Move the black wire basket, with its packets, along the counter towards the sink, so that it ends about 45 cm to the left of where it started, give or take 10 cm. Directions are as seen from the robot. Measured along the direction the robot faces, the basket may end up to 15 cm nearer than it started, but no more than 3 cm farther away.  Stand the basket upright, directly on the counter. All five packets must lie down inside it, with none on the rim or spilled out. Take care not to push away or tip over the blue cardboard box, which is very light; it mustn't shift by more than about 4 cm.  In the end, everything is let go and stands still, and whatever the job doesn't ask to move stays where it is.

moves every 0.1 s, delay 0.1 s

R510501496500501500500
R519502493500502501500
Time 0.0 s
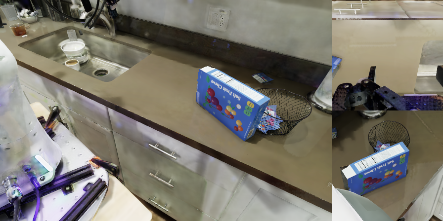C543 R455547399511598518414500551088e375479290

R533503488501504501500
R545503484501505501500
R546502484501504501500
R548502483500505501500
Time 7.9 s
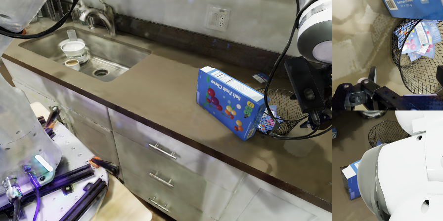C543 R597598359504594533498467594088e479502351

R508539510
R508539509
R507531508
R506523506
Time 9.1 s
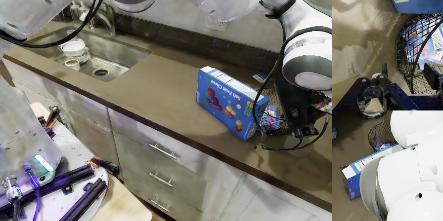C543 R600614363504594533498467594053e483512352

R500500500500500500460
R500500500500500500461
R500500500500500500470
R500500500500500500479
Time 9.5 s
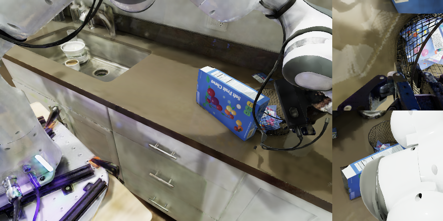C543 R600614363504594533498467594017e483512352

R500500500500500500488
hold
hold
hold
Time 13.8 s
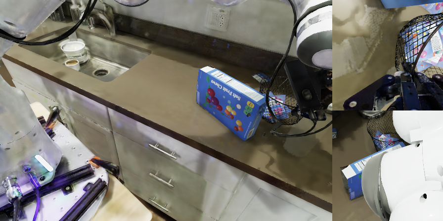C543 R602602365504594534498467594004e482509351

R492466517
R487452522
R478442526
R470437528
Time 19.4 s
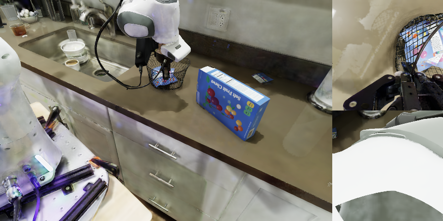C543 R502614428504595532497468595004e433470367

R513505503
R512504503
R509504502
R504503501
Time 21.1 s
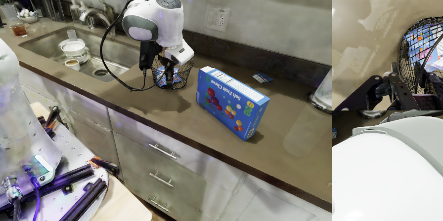C543 R505617428504595532498468595031e436472369

R498494501
R498496500
R497498499
R497500498
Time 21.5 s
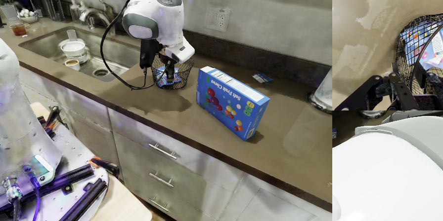C543 R506615429505594533498467594031e436471369

R496492494499500501540
R496484491499500500540
R496466485500500500540
R495452481500500500540
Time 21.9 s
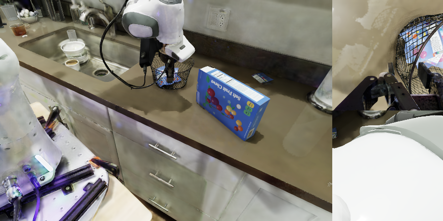C543 R506613428505594533498467594046e434470366

R493444478500500501538
R491441477500500501529
R490450480501500501520
R490460483501500500512
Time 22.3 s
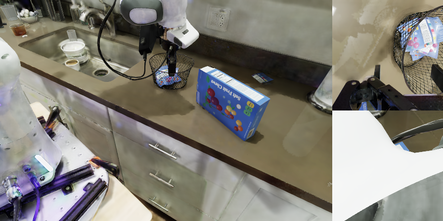C543 R506596423505594533498467594085e427463354

R491477489
R494490493
R497498496
R499501498
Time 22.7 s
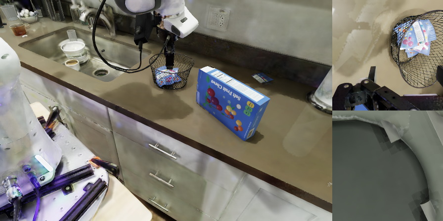C543 R504590420505594535498465594088e423460346

R501501499
hold
hold
hold
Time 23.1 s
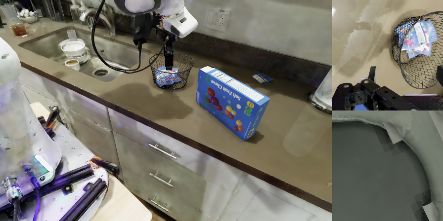C543 R504590420505594534498466594088e422460346

hold
hold
hold
hold
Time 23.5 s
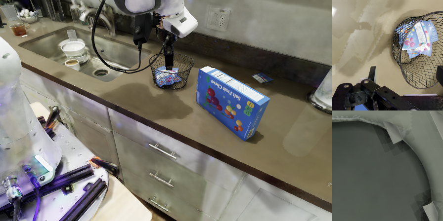C543 R504590420505594533498467594088e422460346

hold
hold
hold
hold
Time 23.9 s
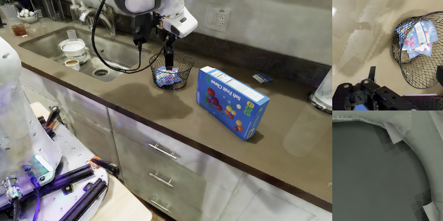C543 R504590420505594533498467594088e422460346

hold
hold
hold
hold
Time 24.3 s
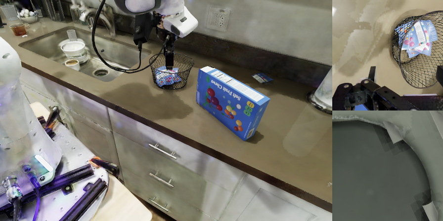C543 R504590420505594534498466594088e422460346

done
